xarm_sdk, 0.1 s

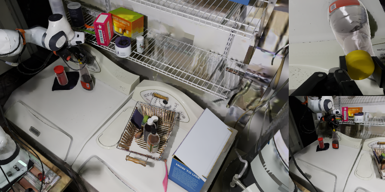R 617 30 243, 21 -2 -98, 10 100 0, 36. Camera -51 -902 1210, 52 36 -77, 57 -82 0
arm.set_servo_cartesian([616.8, 30.4, 243.4, 180.0, 12.1, 174.4])
arm.set_gripper_position(352)

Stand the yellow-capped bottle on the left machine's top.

arm.set_servo_cartesian([617.8, 32.3, 246.6, 179.9, 12.0, 174.4])
arm.set_gripper_position(3)
